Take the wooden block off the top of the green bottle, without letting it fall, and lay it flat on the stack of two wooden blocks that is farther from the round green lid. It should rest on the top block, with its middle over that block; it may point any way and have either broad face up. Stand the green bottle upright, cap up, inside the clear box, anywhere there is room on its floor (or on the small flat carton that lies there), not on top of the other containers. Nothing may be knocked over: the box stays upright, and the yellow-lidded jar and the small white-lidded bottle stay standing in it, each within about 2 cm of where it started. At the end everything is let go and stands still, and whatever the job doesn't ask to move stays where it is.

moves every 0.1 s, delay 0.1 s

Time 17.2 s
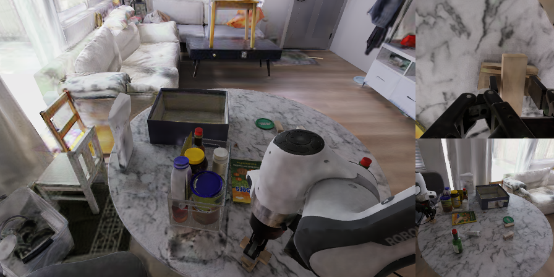C539 R537638318500600500440500420042e609491277

R498500501
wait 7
R499501499
R499501499
R499501499
hold
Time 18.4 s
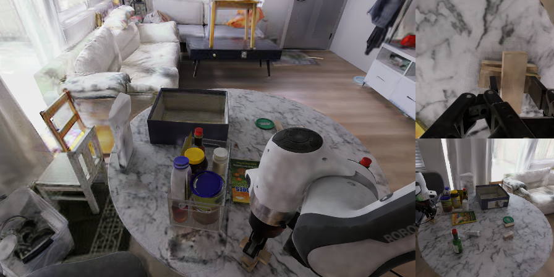C539 R537638318500600499440500420042e609490277

hold
R499489500
R499477500
R508458505
R517441509
R529442514
R538448517
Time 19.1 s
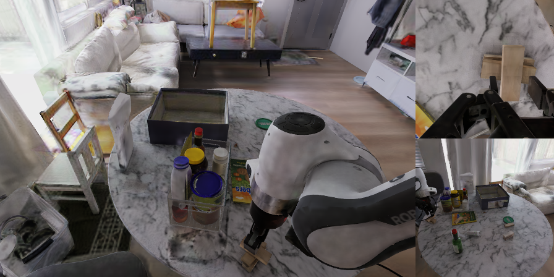C539 R538627321501600498440499420042e614488274

R545460516
R538475509
R538479509
R539479510
R543476514
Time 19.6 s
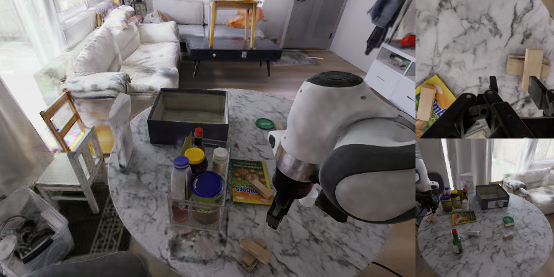C539 R549617327501600498441499420042e624482269

R535479511
R537478511
R538477511
R542475513
R534479510
